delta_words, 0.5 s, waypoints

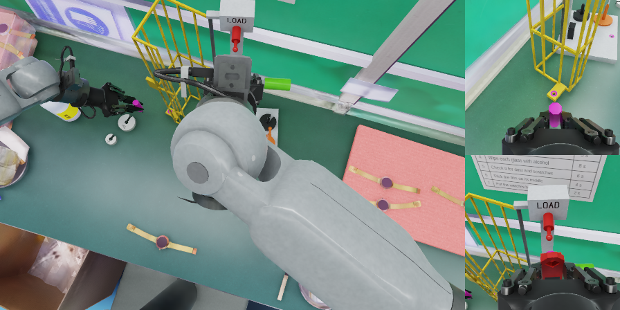R 6 544 288, 5 74 68, 100 -1 -6, 30. L -271 897 365, 63 77 13, 20 0 -98, 17. Camera 997, 0 97 24, 100 0 0

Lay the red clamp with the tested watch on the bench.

R left 1 up 3 near 4 tipaway 0 close 30 L tipaway 0 close 17
